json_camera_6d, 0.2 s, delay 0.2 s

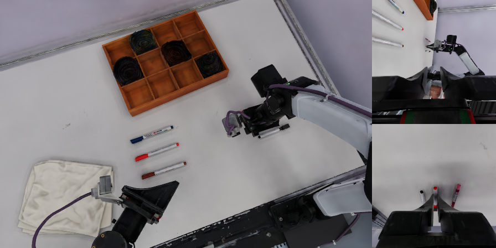R 226 2 764, -22 34 92, -34 -91 25, 8. L -37 150 575, 46 -74 49, 19 -46 -87, 34. Camera 755, 0 -27 -96
{"right": {"position": [0.226, 0.002, 0.764], "rotation": [-0.915, 0.255, -0.313, -0.339, -0.906, 0.254], "gripper": 0.008}, "left": {"position": [-0.037, 0.150, 0.575], "rotation": [-0.868, -0.491, 0.072, 0.186, -0.456, -0.870], "gripper": 0.034}}

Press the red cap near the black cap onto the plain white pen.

{"right": {"position": [0.227, 0.004, 0.766], "rotation": [-0.916, 0.249, -0.315, -0.337, -0.903, 0.267], "gripper": 0.024}, "left": {"position": [-0.037, 0.150, 0.574], "rotation": [-0.869, -0.489, 0.072, 0.183, -0.454, -0.872], "gripper": 0.035}}
